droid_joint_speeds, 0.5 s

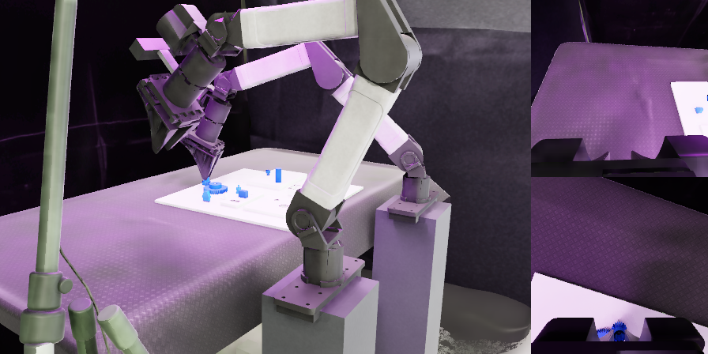R joints 18 135 116 -45 0 0, 500 -93 41, 41 13 -90, 29 -96 -1, 13. L joints 5 65 60 -36 4 3, 311 266 199, 75 -1 -67, 0 -100 1, 28. Camera -328 951 382, 51 -82 -25, -85 -53 0

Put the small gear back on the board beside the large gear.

[0.00, -0.01, 0.00, 0.00, -0.01, 0.01, 1.00, 0.00, 0.00, 0.00, 0.00, 0.00, 0.00, 0.63]
